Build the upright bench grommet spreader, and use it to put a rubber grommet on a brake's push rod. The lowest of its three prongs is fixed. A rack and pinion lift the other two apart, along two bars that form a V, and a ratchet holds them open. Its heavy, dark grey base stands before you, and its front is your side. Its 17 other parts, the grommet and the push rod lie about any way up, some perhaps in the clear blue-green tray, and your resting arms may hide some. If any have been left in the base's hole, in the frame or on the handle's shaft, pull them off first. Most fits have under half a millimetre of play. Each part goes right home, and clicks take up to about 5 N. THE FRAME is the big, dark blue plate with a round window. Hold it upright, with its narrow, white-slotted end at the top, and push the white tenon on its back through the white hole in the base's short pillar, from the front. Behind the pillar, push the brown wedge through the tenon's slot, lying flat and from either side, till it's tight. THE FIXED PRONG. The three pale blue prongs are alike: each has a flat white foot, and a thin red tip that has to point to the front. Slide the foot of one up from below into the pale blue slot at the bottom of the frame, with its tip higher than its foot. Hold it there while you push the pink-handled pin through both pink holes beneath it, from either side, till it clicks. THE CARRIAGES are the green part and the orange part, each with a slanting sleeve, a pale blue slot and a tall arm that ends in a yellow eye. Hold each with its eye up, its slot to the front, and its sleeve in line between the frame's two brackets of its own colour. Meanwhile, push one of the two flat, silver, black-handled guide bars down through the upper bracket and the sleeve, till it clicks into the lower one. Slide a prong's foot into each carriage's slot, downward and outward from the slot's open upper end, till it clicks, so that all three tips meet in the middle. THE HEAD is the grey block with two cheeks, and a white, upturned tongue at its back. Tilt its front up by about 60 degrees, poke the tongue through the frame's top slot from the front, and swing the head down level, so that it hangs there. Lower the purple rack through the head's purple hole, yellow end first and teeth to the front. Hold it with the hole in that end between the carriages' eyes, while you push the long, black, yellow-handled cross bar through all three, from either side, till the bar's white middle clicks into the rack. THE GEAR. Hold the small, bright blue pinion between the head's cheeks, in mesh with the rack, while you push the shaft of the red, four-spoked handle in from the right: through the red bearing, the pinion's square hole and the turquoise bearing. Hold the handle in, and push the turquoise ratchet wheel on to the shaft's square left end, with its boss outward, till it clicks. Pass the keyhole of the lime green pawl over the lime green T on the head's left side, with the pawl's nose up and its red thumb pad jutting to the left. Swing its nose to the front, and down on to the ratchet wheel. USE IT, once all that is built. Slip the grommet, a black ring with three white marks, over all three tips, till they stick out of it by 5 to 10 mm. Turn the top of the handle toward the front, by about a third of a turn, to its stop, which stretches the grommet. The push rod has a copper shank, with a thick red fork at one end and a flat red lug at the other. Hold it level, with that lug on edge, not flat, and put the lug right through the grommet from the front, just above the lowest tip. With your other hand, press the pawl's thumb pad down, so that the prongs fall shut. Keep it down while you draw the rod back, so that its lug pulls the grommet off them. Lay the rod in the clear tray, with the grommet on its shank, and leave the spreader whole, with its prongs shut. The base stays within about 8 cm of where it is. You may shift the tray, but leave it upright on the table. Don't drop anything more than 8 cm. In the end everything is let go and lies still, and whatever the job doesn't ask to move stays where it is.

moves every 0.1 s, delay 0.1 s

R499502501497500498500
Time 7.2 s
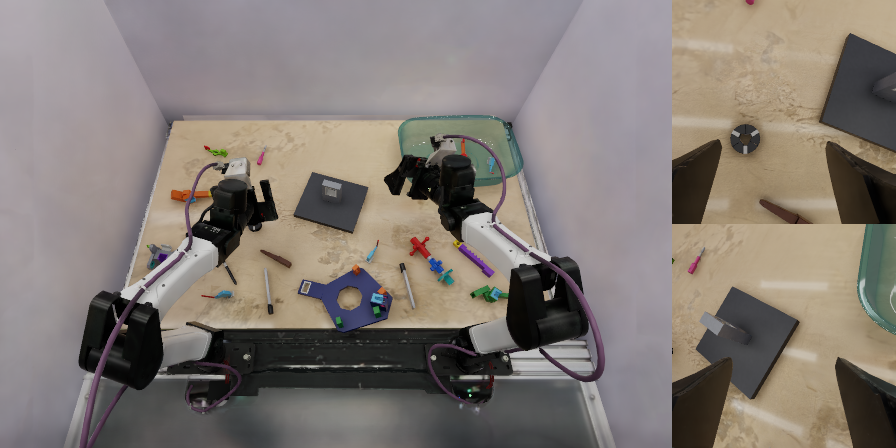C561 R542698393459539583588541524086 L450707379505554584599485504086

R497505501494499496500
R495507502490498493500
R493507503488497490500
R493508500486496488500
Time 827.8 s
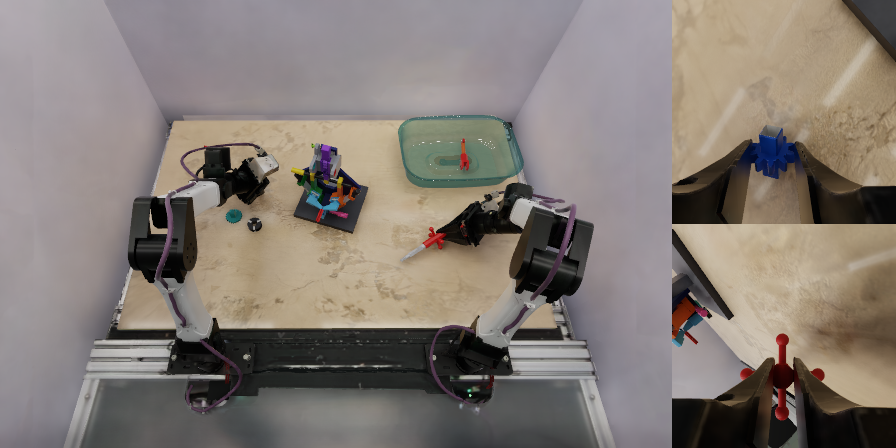C561 R572729370439571535549569446018 L447729408550564559557527422035

hold
R499501498
hold
hold
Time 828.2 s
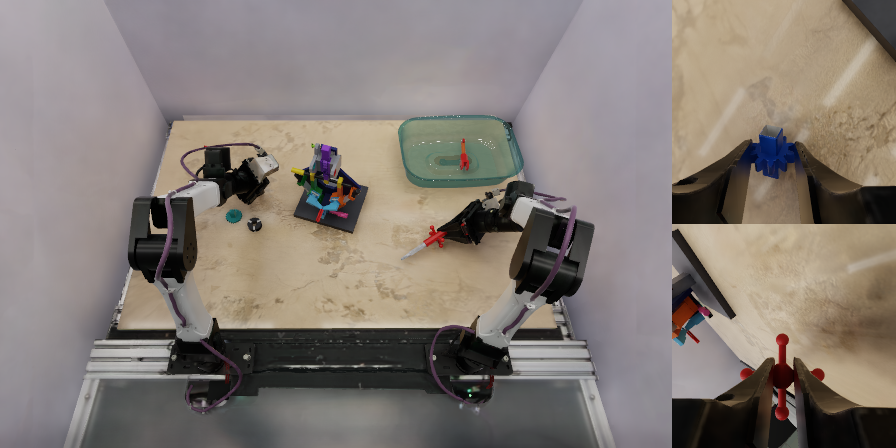C561 R573728370439571535549569446018 L447729408550564559557527422035

hold
R497489500500501500490 L501487497502501501490
R495477502501502499490 L502475495504501502490
R485463507504507496490 L505458488510502504490
R475453513508511492490 L508441482518504507490
R467451516510516492490 L513430476524505509490
R466457516511521493490 L516428476528507510490
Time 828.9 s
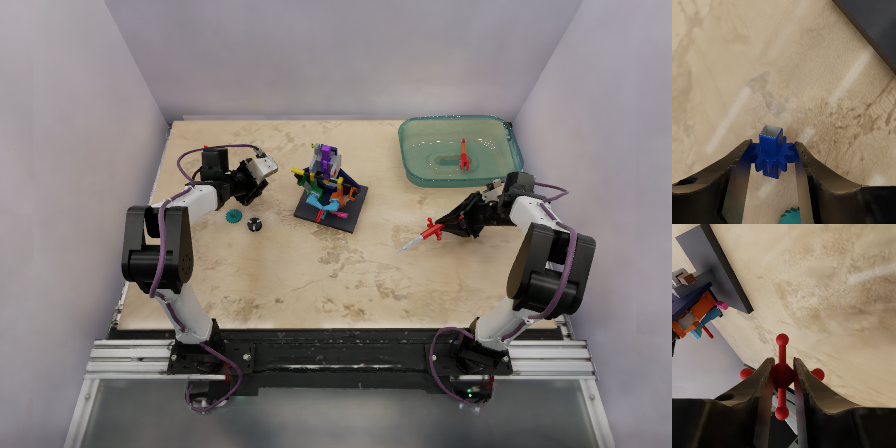C561 R567716371443571542550571450018 L447723403548562562556532424035

R473466516510526497490 L515435477530506510490
R479469518510529499490 L513442478530505511490
R484468519512530502490 L513448479530505511490
R487465519514530505490 L514448480530505511490
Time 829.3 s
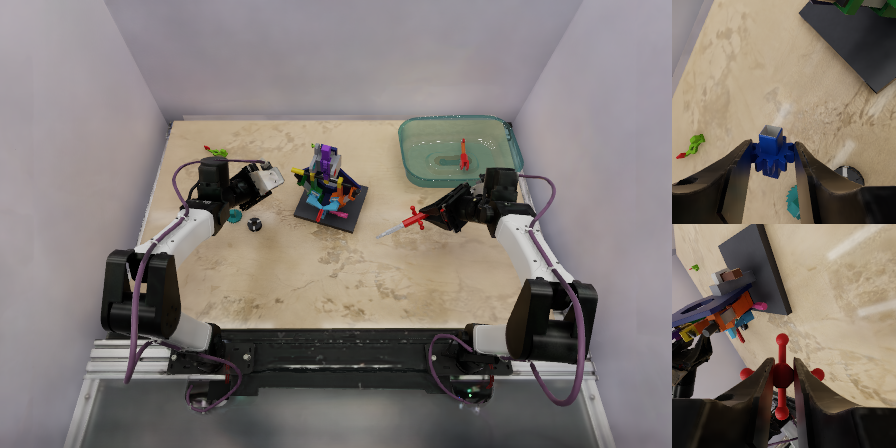C561 R555703371453567557546574451018 L452707393547551572548553430035

R491463518515529508490 L516449481531505511490
R493462517515529510490 L517450481532504511490
R496461515516528513490 L520452482532504512490
R496460513516527515490 L521454483531503512490
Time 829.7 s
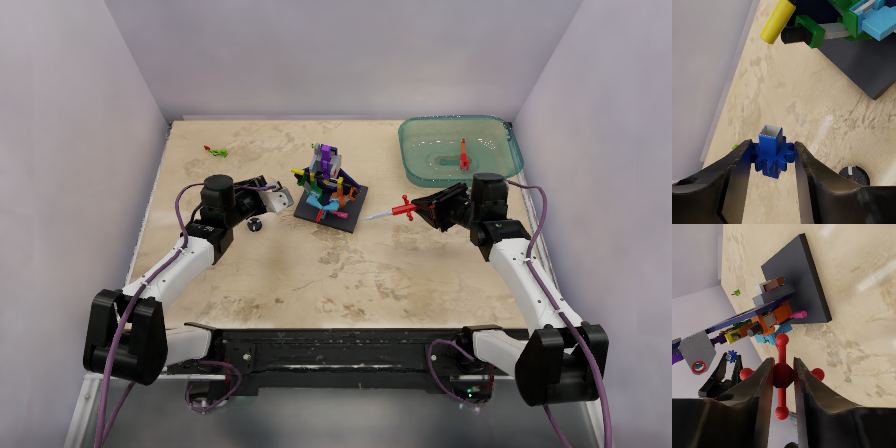C561 R549693371462557573532582452018 L457698385548538579537572442035

R498461511516526517490 L525454485531503512490
R499459511517525518490 L527456486531502512490
R497464512516523519490 L530458486530502512490
R495467512515522520490 L531459486529501511490
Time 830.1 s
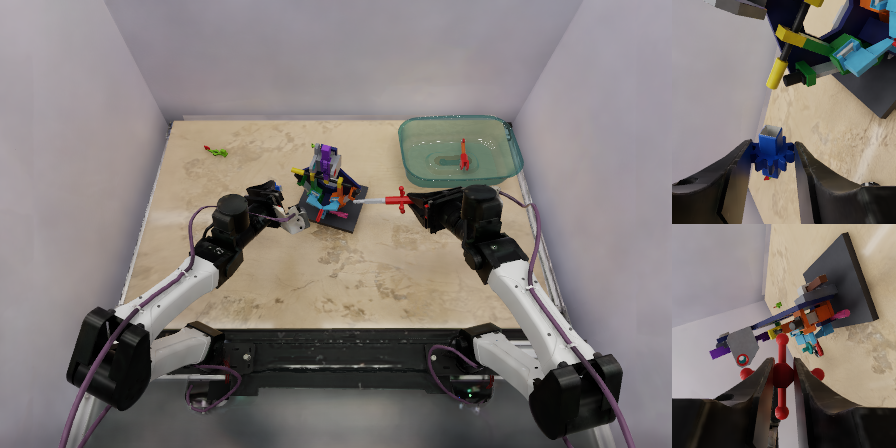C561 R545684369468544584513590458018 L467690378552526582524588458035

R497474514513518516490 L521462490525499508490
R495483516511516513490 L522463489524498507490
R493489519509513509490 L524466488522498507490
R490494518508511507490 L528469486521499507490
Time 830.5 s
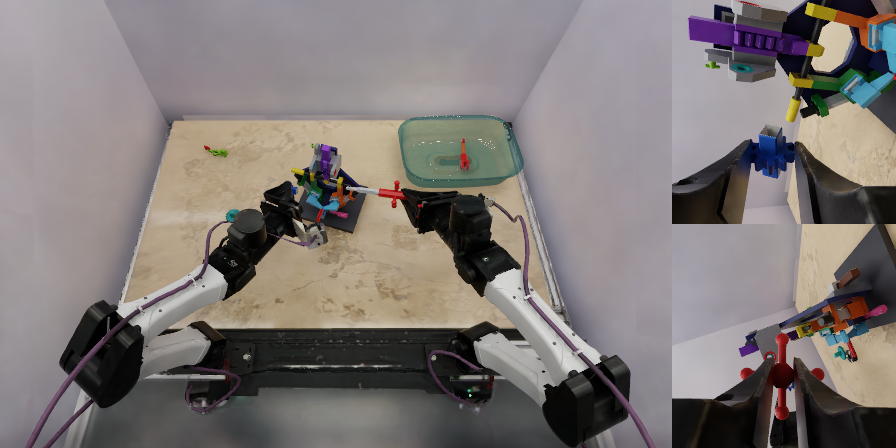C561 R540680369472534590499593464018 L478684373554515583513596475035

R493496518507510506490 L532474487520499508490
R500495516506509505490 L530475490520498507490
R503492514506509505490 L529476491519498506490
R503492512506508504490 L519477503517498503490
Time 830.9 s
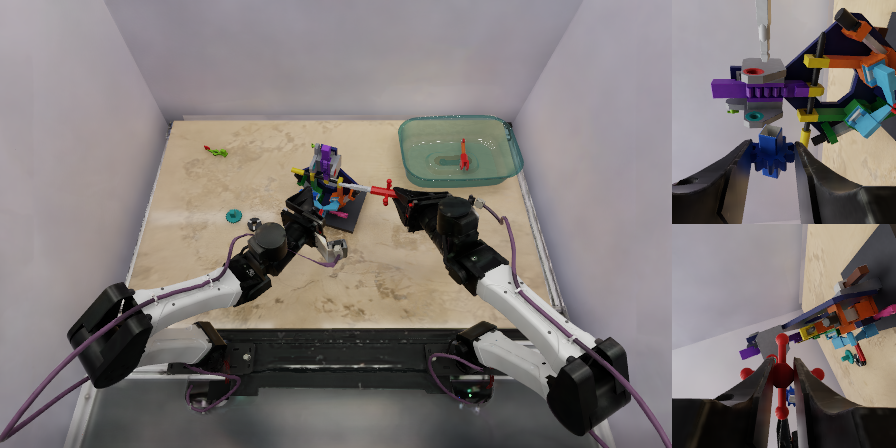C561 R537681371474533591496594465018 L490683368557510582501599487035

R502494512506507504490 L508475514514497499490
R501495511505506503490 L501474521512496496490
R502496511505506503490 L500472521511497495490
R502496510504506503490 L502469517510498494490
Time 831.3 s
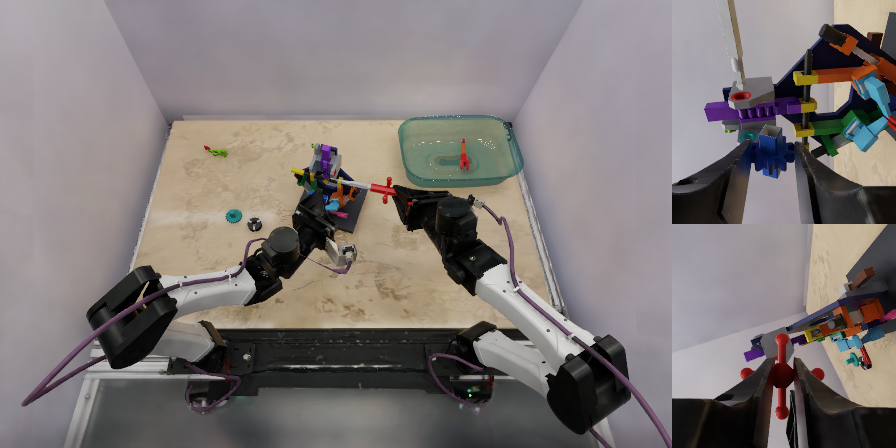C561 R536681372475531592495594466018 L493686370555510583494600493035

R501496510504506503490 L502468513509500494490
R499497510504506503490 L502470511509500494490
R498498511504506503490 L502472510508501494490
R498497511505506503490 L503474510508501495490
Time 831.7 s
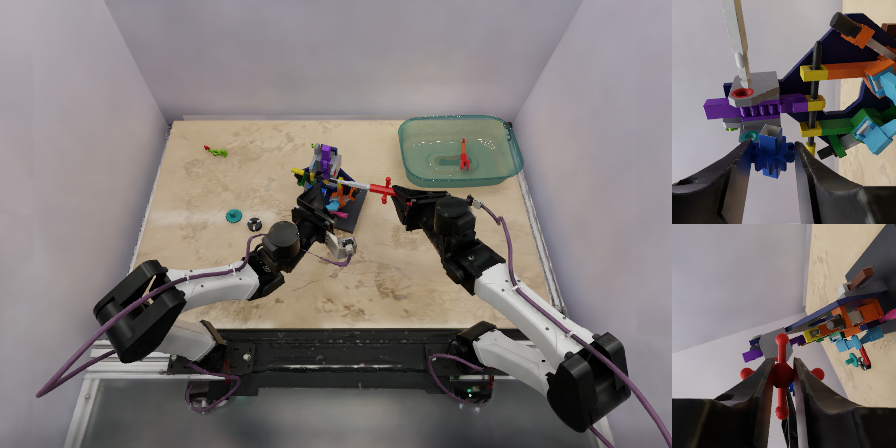C561 R536681372475532591495594466018 L492686374554507584495600495034

R500496511505506503490 L504474509507501495490
R502494510505506503490 L504473509507501495490
R503495509505506503490 L504473509507501494490
R503495509504506503490 L504474509507501495490
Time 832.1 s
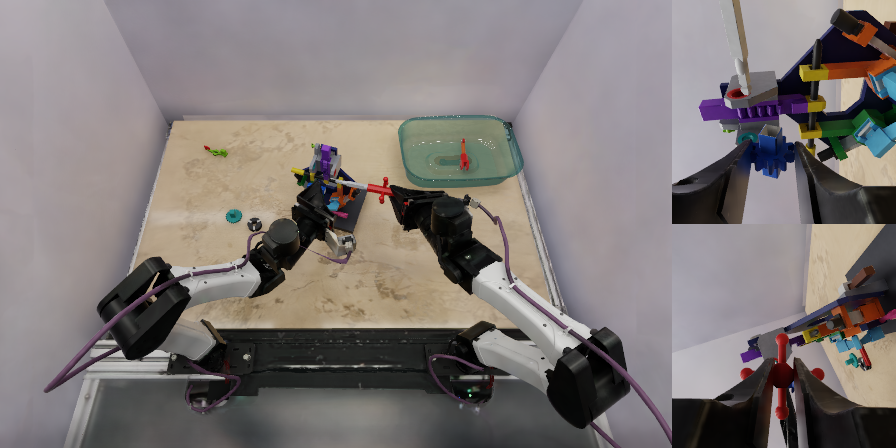C561 R535682372475531592495594466018 L492686376554507584495600495034

R503495509504506503490 L504475508507501495490
R503495508504505503490 L504474506507501495490
R502494506504504503490 L504473505507501494490
R501493504504502502490 L503472504508500494490
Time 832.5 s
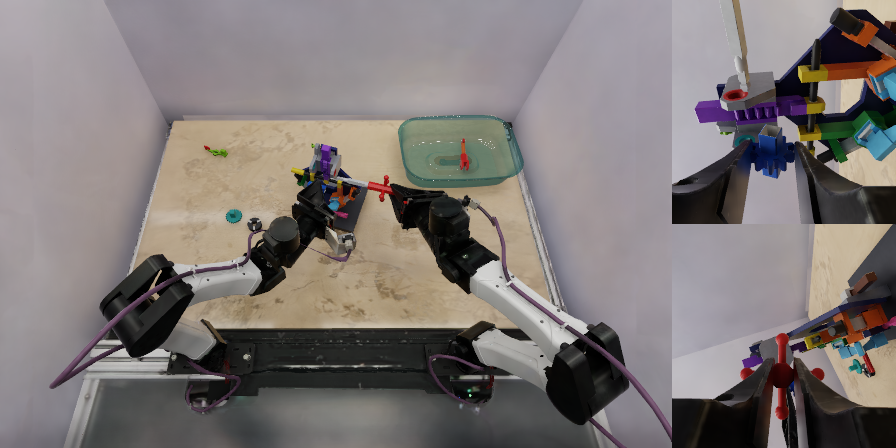C561 R535682374478530593493594468018 L492686377554507584495600495034

R500494502503501501490 L503473504507500495490
R500496501 L503473504507500495490
L502476504506500495490
R499502499 L501484502505500497490
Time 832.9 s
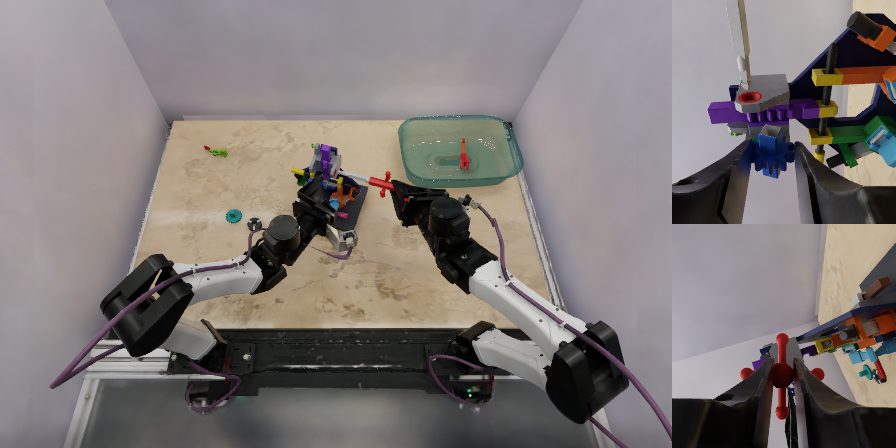C561 R536680375480526594490595471018 L493683377554503584497600498034

R499502499 L500493501
R499502499
R499502499
R499502499 L500503500
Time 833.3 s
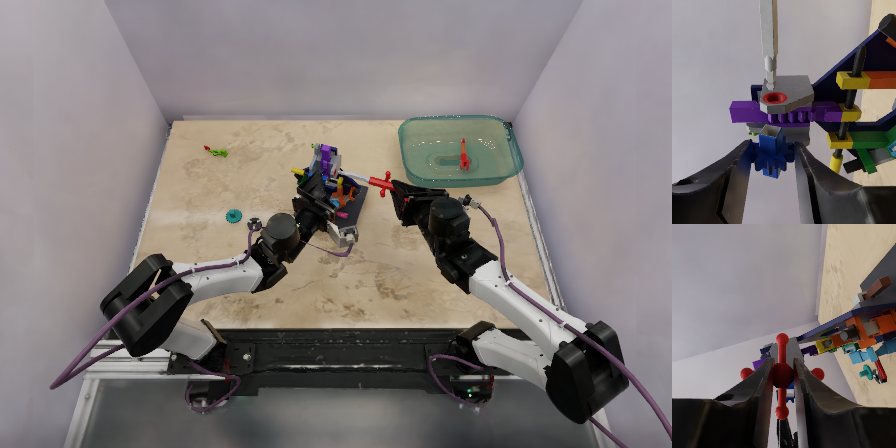C561 R536680375480526594490595471018 L493679378554498584500600502034

R499502499 L500503500
R499502499 L500503500
R500502499 L500503500
R500502499 L500503500
L500503500
L500502500
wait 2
R499502500
R498501500
R497501500
R496501500
R497501501 L500501501
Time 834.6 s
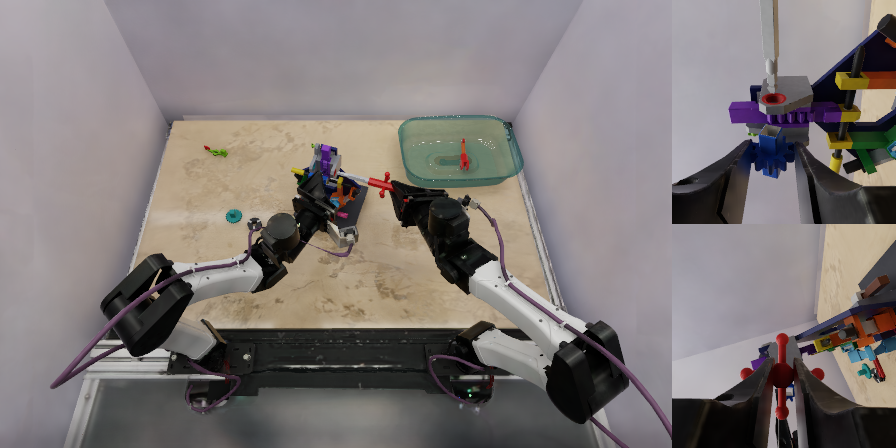C561 R535680375479527594491595471018 L493679378554499584500600502034

R498500501 L501501502
R500499502 L502501503
R500499502 L503501503
R500499502 L503500504499501500490
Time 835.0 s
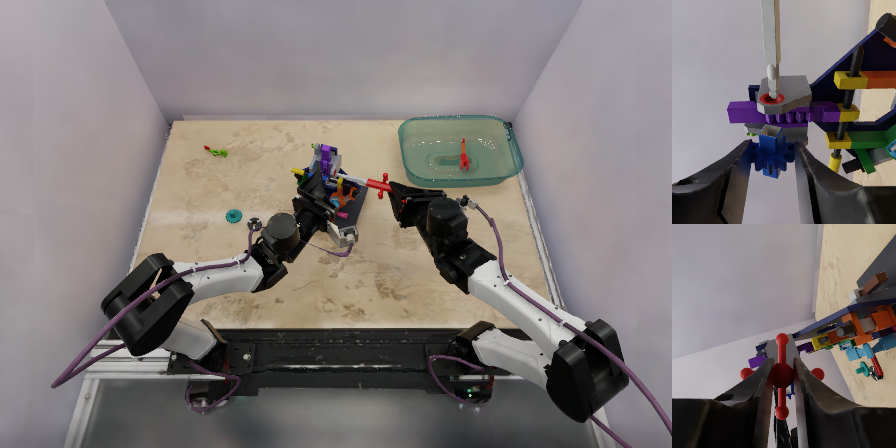C561 R534681374478527594491595470018 L494680378554499584499600502034

R500498502 L503499504
R501497501 L502498504
R501496501 L502499502
R501496501 L503500501
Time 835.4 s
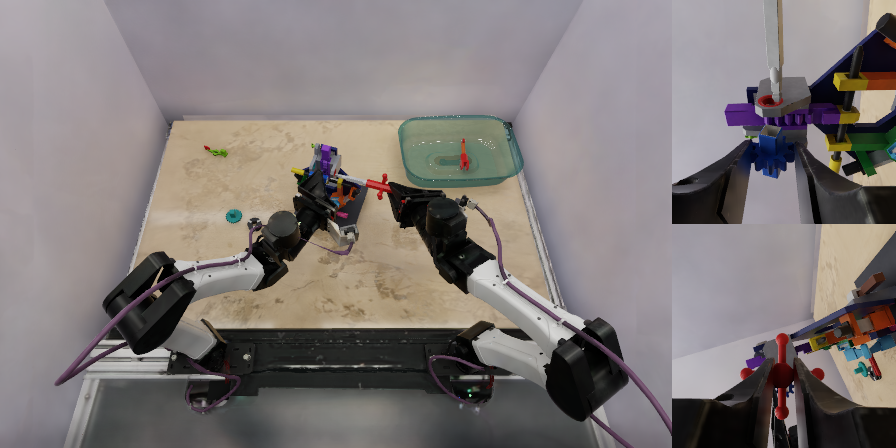C561 R534681375478528594492595470018 L494680379554500584499600501034

R501496501 L502499501
R500496501 L502499501
R500496501 L502499501
R500496500
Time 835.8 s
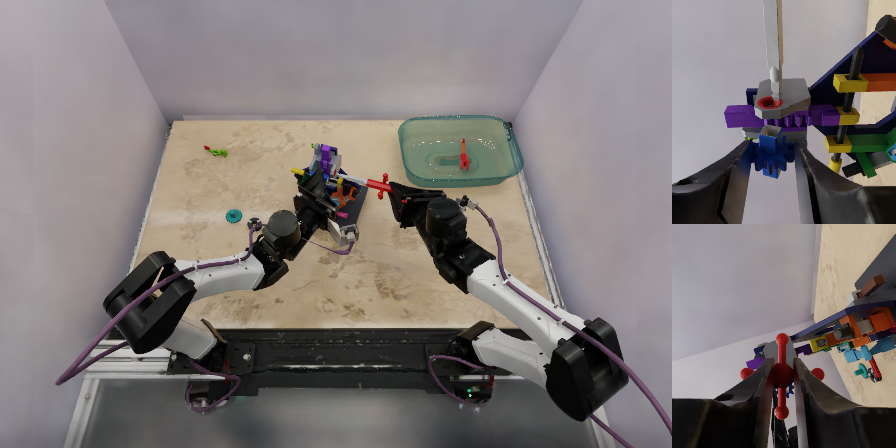C561 R534681375479528594492595470018 L494680379555500584499600501034

R500496500
R500496500
R500496500
R500497500
R500496500
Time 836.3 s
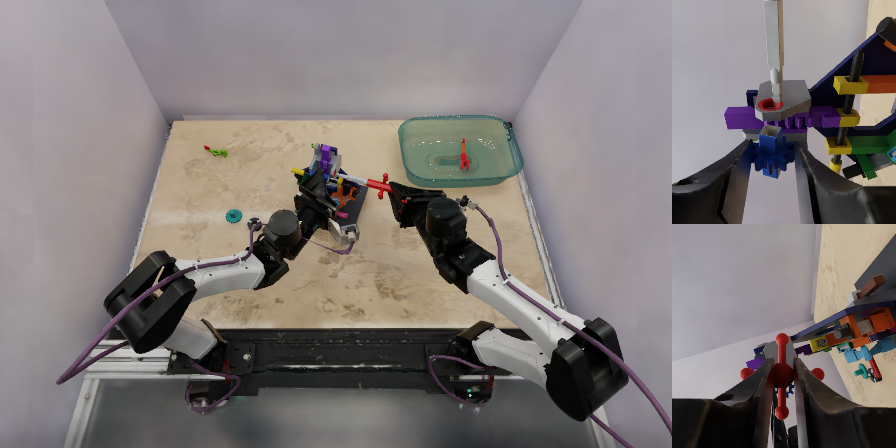C561 R534681375479528594492595470018 L494680379555500584499600501034

R500496500
R500497500
R500497500
hold
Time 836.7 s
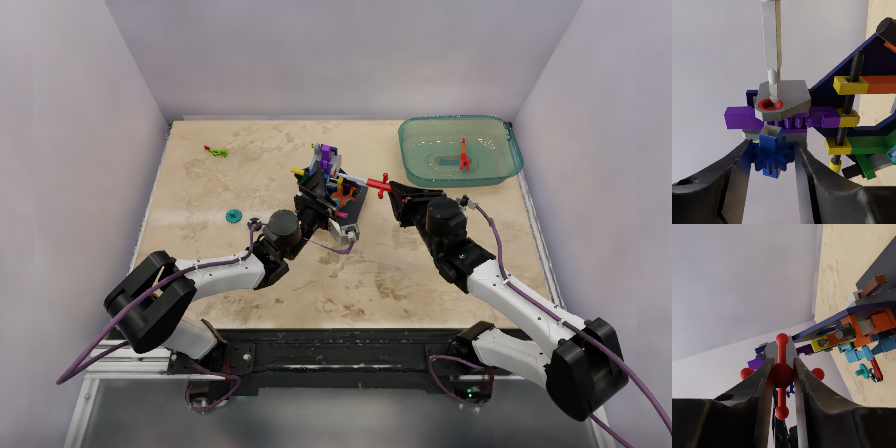C561 R534681375479527594491595470018 L494680379555500584499600501034

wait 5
L500500502
L501500503
L501500504
L501500503
hold
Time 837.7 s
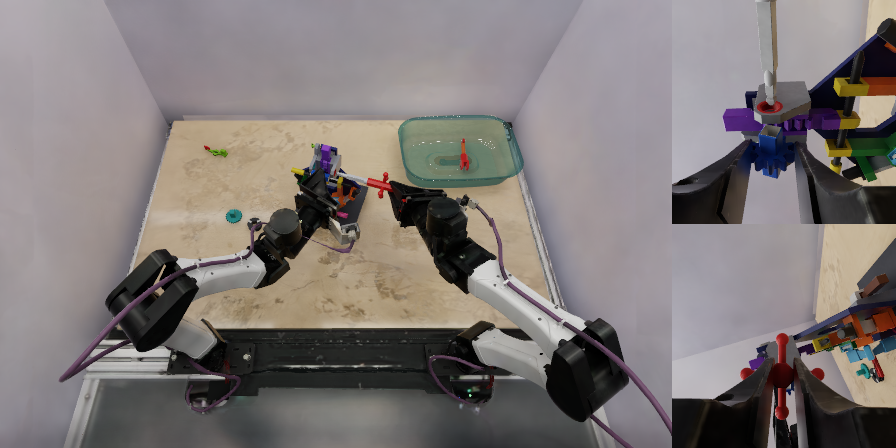C561 R534681375479527594491595471018 L495680380555500584499600501034

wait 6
L500499501
L500499502
L501499503
L501499503
L501499503
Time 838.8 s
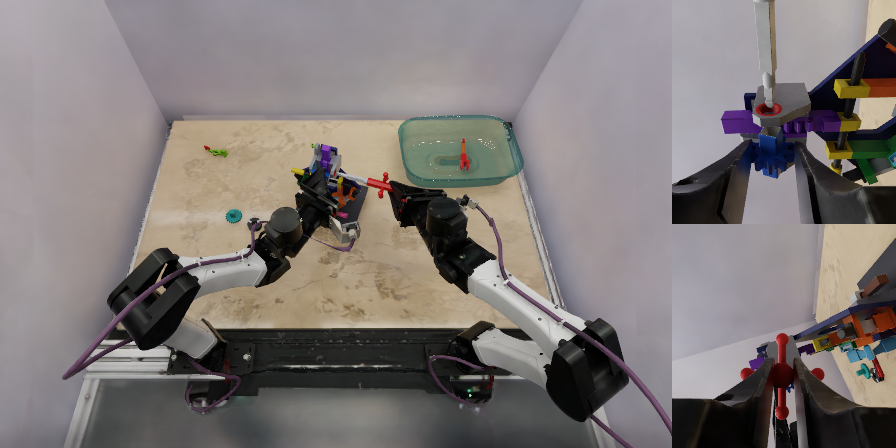C561 R534680375479527594491595471018 L495680381555500584499600500034

L500499503
L500499503
L501499503
L500499502
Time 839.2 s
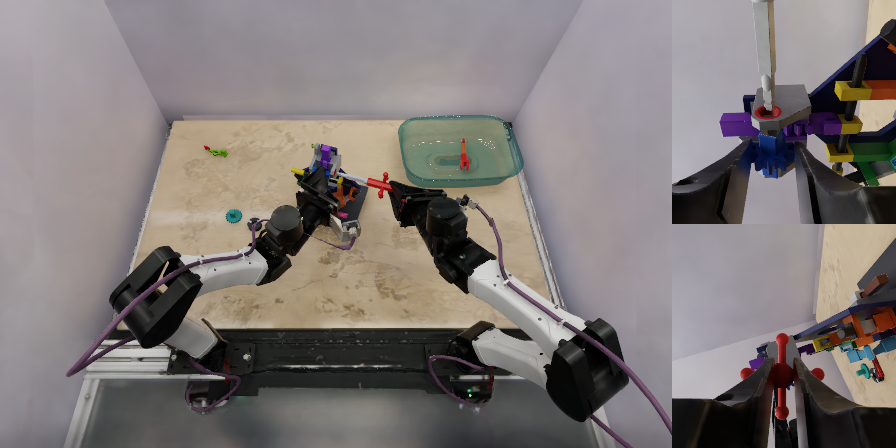C561 R534680375479527594491595471018 L495680382555500583499600500034

hold
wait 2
L500498502
L501498503
L501498505
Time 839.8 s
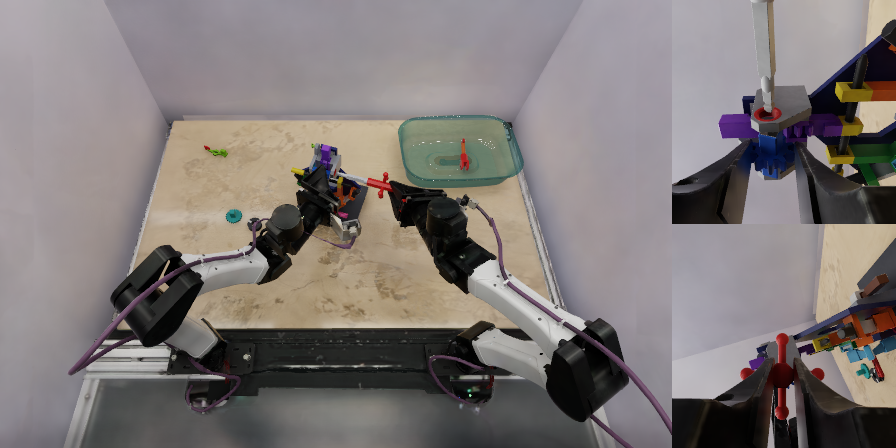C561 R534680375479527594491595471018 L496680383555500583499600500034

L501500505
L501500505
L501500505
L501499504
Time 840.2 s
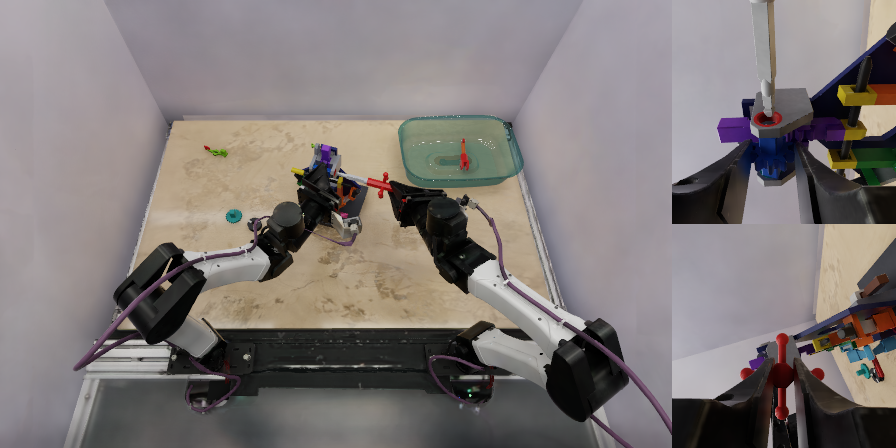C561 R534680375479527594491595471018 L496680384555500584499600500034

L501499502
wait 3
R499500501
R498500501
R497500501
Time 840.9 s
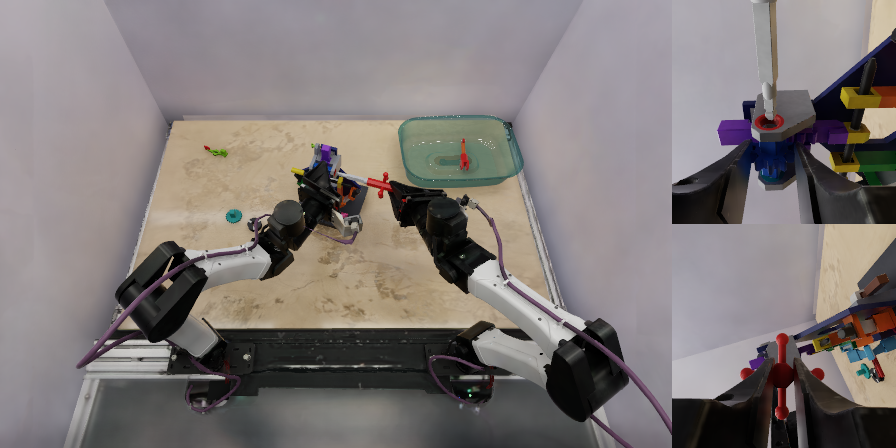C561 R534680375479527594491595471018 L496680385555500584499600501034

R496500501
R496501501
R496502501
R497504502
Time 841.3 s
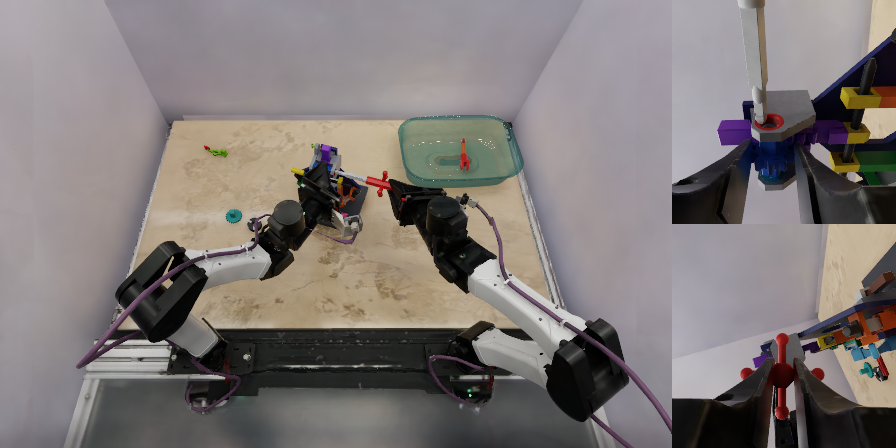C561 R534679375479526594491595472018 L496680385555500584499600501034

R497505502
R497505502
R498505502
R498504501
R501502501
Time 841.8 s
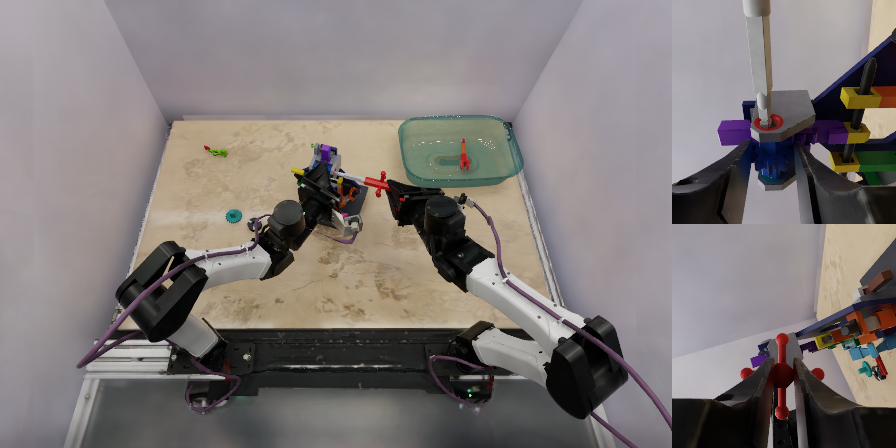C561 R533680375478527594491595471018 L496680385555500584499600501034

hold
hold
hold
hold
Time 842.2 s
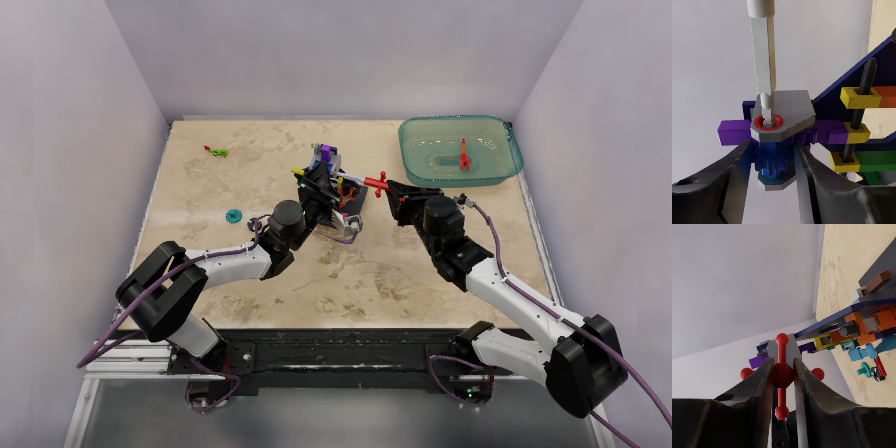C561 R533680375479527594492595471018 L496680385555500584499600501034

hold
R500500501
R499500501
R498500501
R498500501
R498499500
R498498500
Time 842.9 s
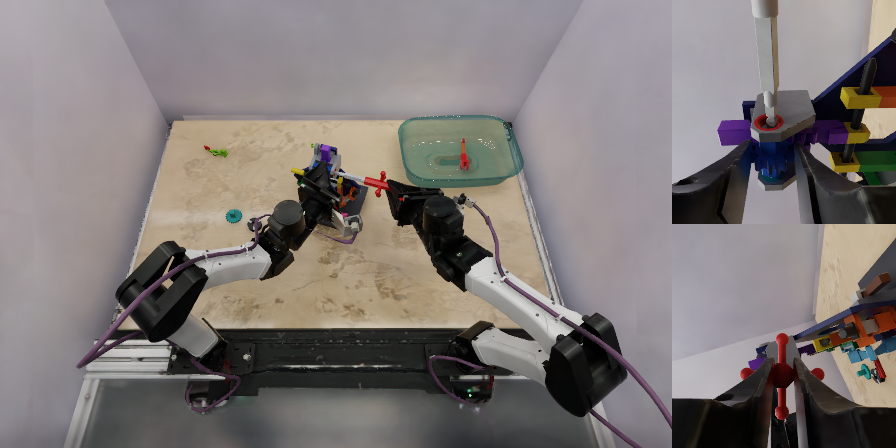C561 R533680376480527594492595470018 L496680385555500584499600501034

R498498500
R498498500
R498499500
hold
hold
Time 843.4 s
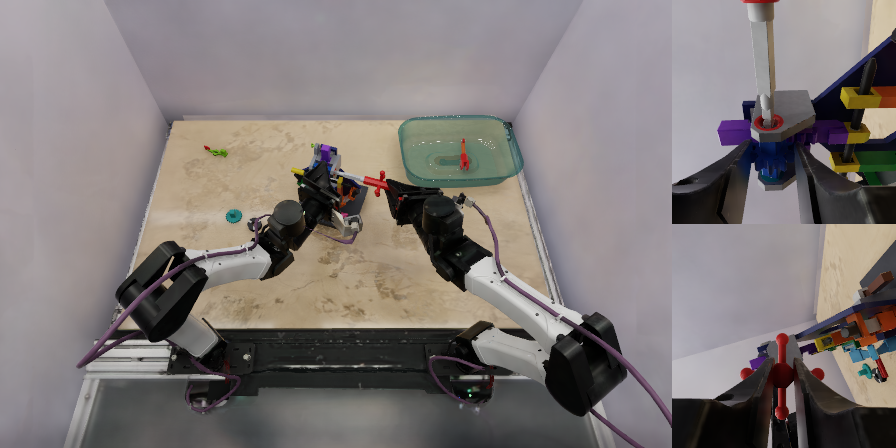C561 R533680376479527594491595471018 L496680385555500584499600501034

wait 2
R499500500
R498500500
R497500501
R497499501
R497499501
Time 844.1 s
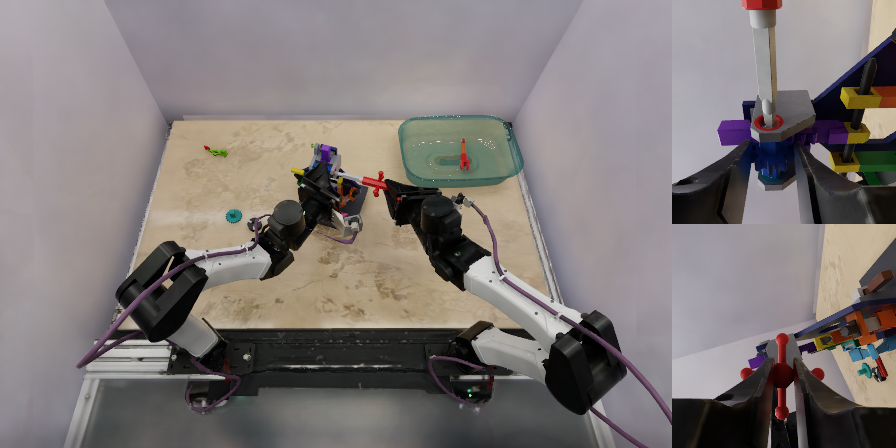C561 R532680376479527594492595471018 L496680385555500584499600501034

R497499501
R497500501
R497500502
R497500501
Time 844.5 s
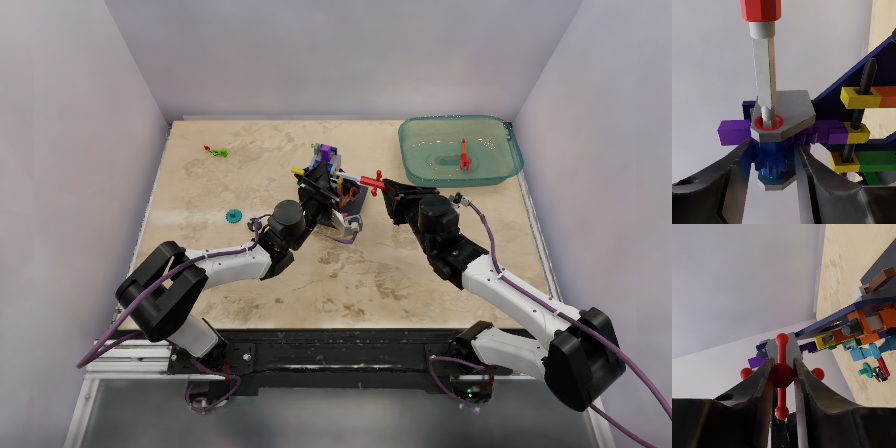C561 R531680376479527594492595471018 L496680385555500584499600501034

R497499501
R497499501
R497499501
R497499501
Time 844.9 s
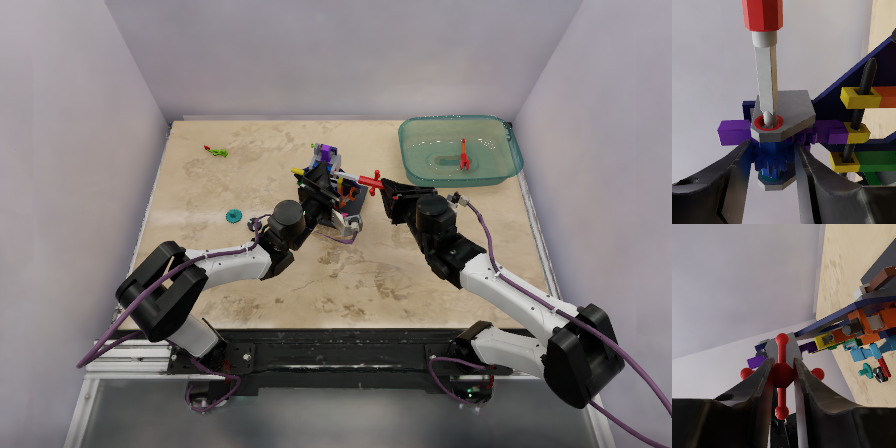C561 R530680376479527594492595471018 L496680385555500584499600501034

R497499501
R498499501
hold
hold
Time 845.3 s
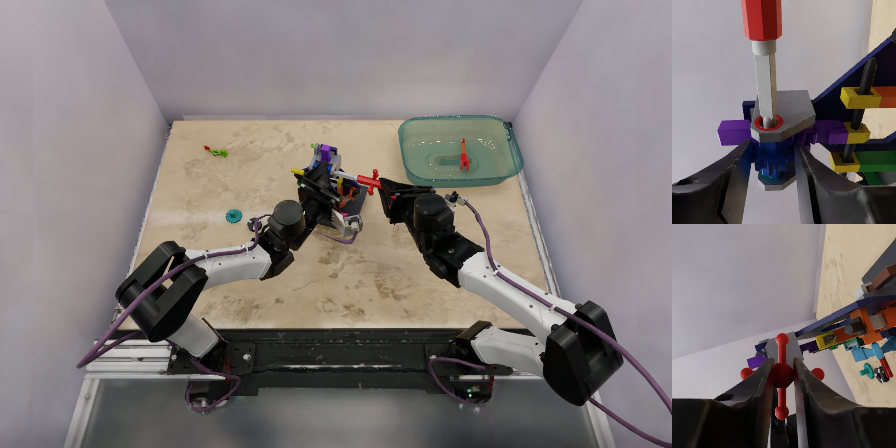C561 R529680377479527594492595471018 L496680385555500584499600501034

hold
R499500500
R498500501
R497500501
R497500501
R497500501
R497500501
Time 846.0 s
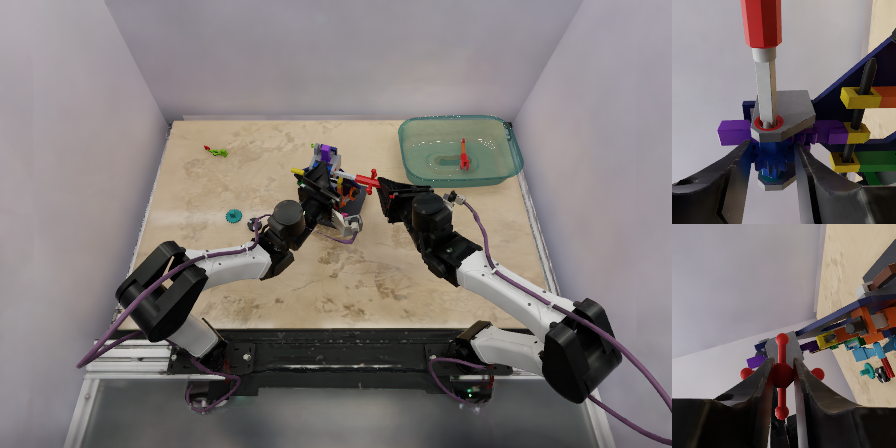C561 R528680377479527594492595471018 L496680385555500584499600501034

R497500501
R497500501
R497499501
R498499500
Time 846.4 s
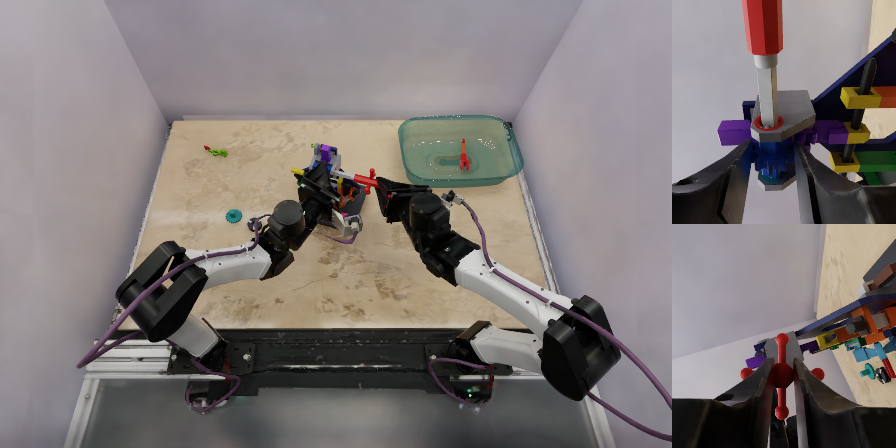C561 R527680377479527594492595471018 L496680385555500584499600501034

hold
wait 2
R498500500
R496500501
R495500501
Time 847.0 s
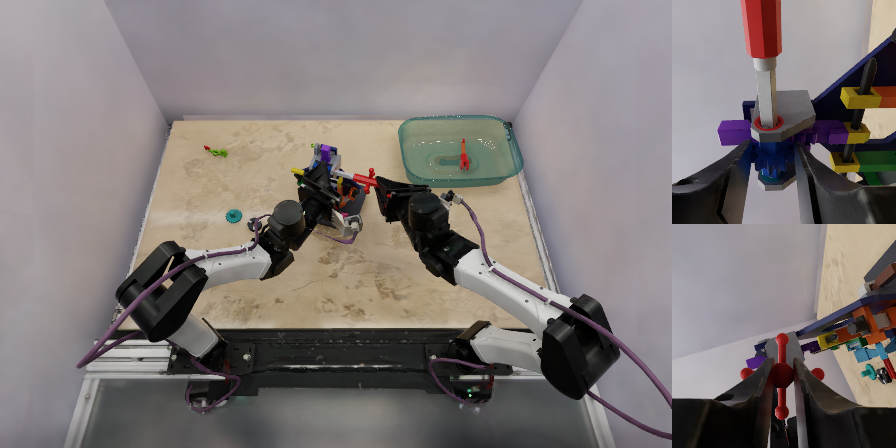C561 R527680378480527594492595471018 L496680385555500584499600501035

R494500502
R494499501
R494499501
R494499501
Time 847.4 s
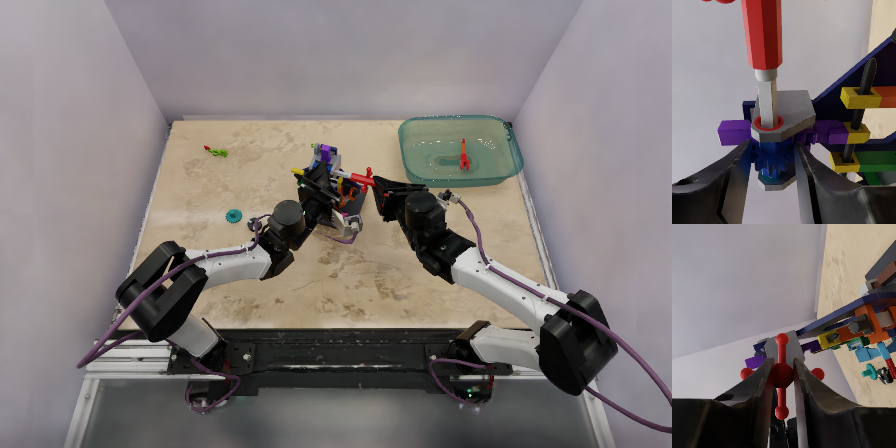C561 R525680378480527594492595471018 L496680385555500584499600501035

R494500502
R494500502
R494500502
R496499501
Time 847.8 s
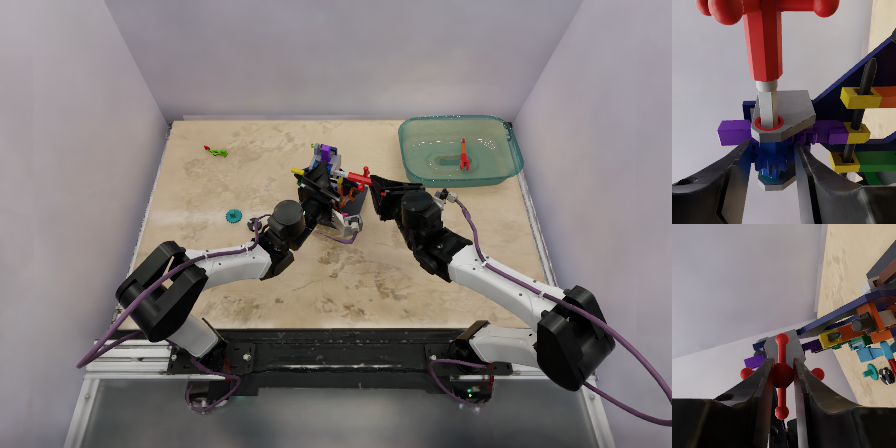C561 R523680379480527594492595471018 L496680385555500584499600501035

R497499500
hold
hold
hold
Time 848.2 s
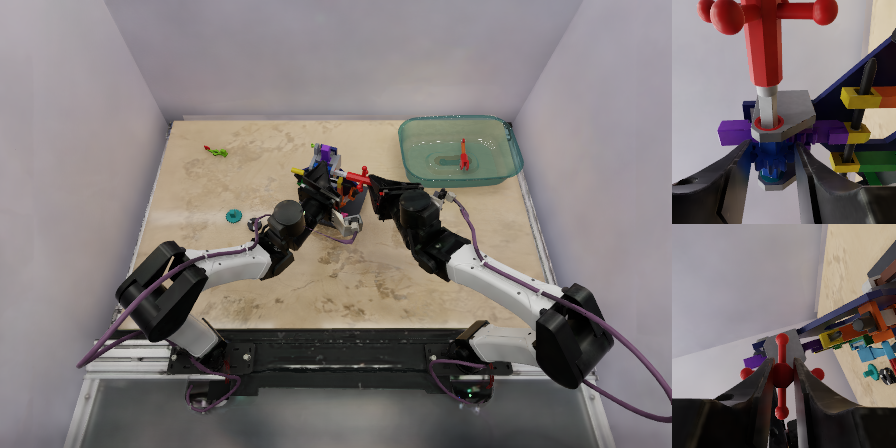C561 R523680379480527594492595471018 L496680385555500584499600501035

R497500500
R495500501
R494500501
R494500502
R494500501
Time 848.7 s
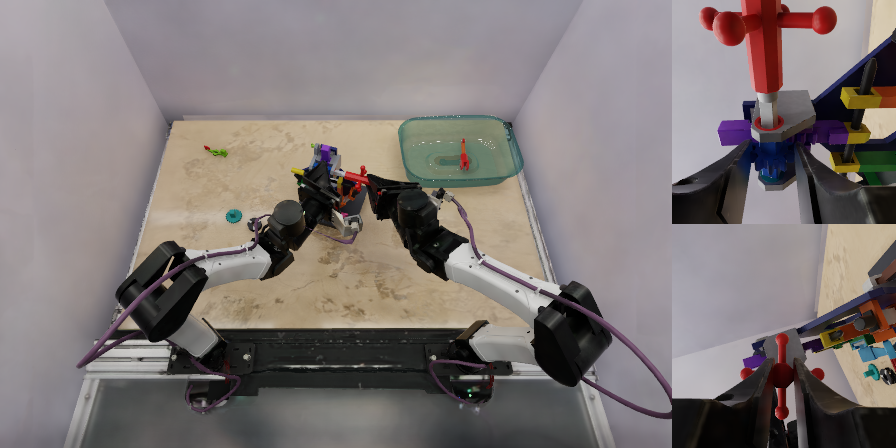C561 R522680379480527594492595471018 L496680385555500584499600501035

R494500501
R494500501
R494499502
R493499502
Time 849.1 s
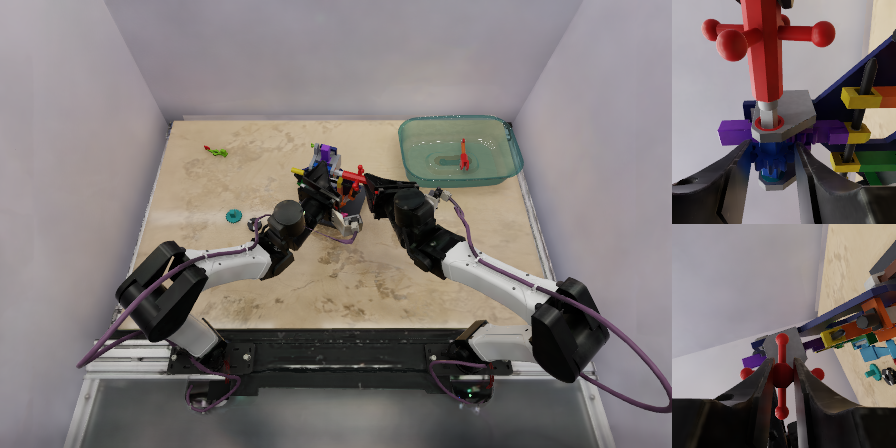C561 R520680380480527594492595471018 L496679385555500584500600501035

R493500502
R493500502
R494500501
R494500501
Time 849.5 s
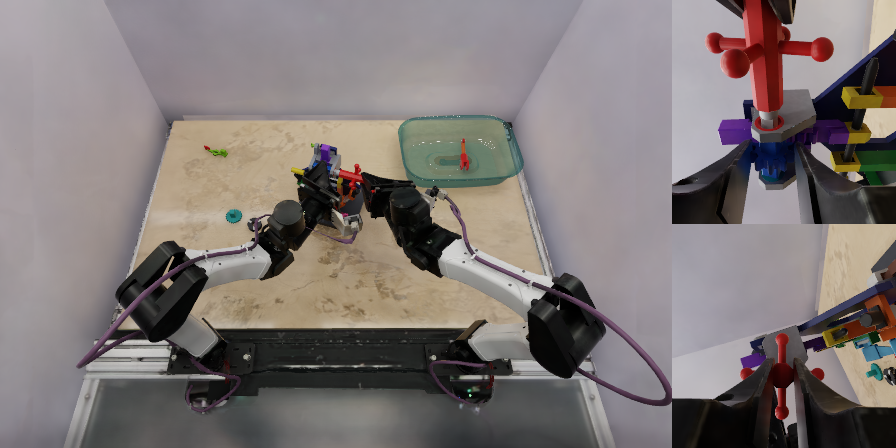C561 R518680380480527594492595471018 L496679385554499584500600501035

R494499501500499501490
R493499501
R492499500
R491499500
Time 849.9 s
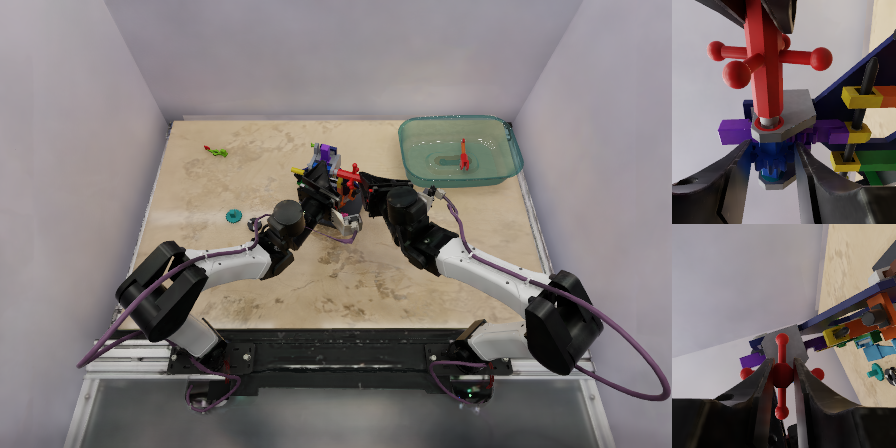C561 R517680381480527594492595471018 L496679385554499584500600501035

R491499500
R491499500
R492499500
R493499500500497502490
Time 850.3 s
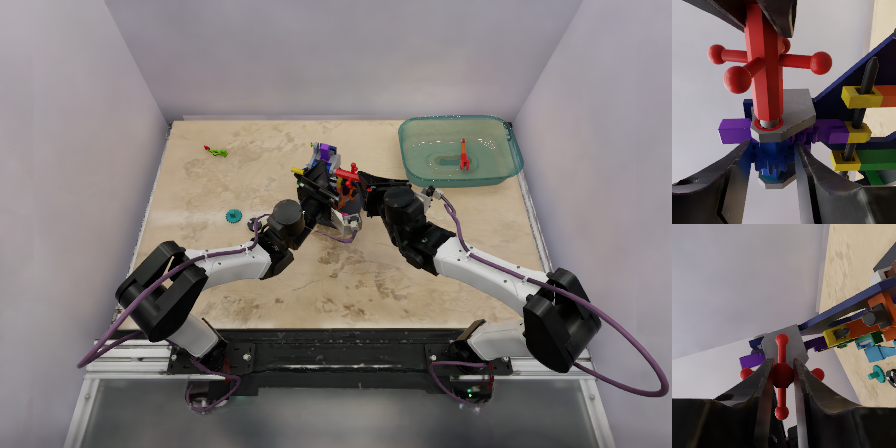C561 R517680381481527594492595471018 L496679385554499584500600501035

R493499500500497501490
R494499499500497501490
R494499499500497501490
R495499500
R495499500
R495499500
R495499500
R495499500
R495499500
R495499500
R495499499
R495499500
R495499500
R497499498499497502490
R498500497498496503490
R498500497497497504490
R498501497497498504490
R497499497497498503490
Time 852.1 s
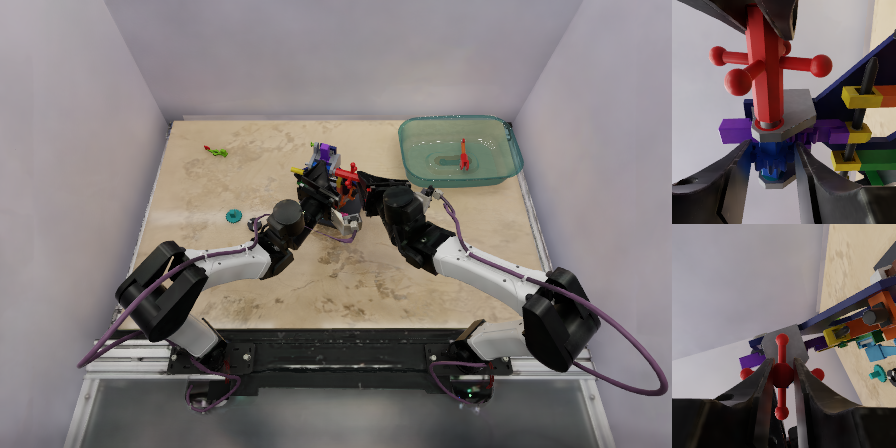C561 R516680381481528594491595470018 L496679385554499584500600501035

R496498496497498502490
R496497497497497501490
R495496497498497500490
R495496498499496500490
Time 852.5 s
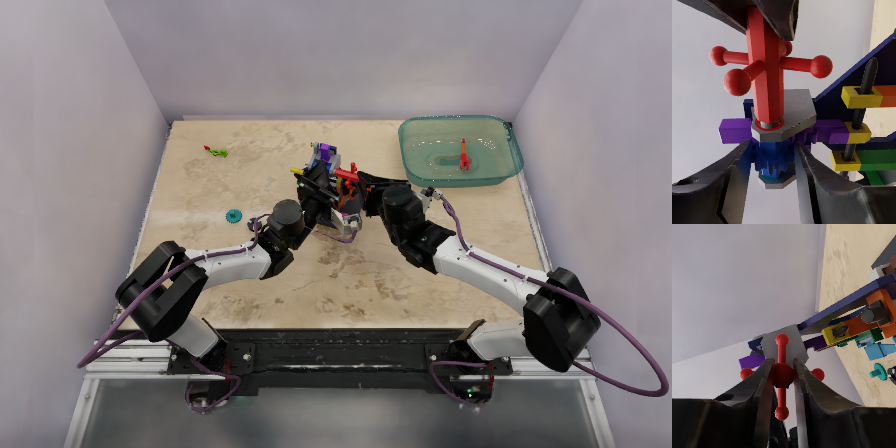C561 R516680381481529594490594468018 L496679385554499584500600501035

R496496500501495500490
R496498500503495501490
R496498501504495501490
R496499500505496501490
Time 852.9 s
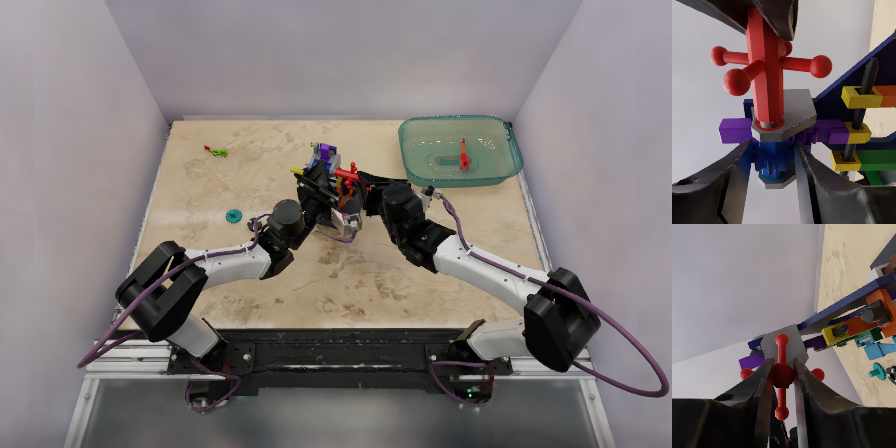C561 R516680381481530594490594468018 L496679385554499584500600501035

R495500500506496501490
R494500498506497501490
R494499496506498501490
R496498495505499500490
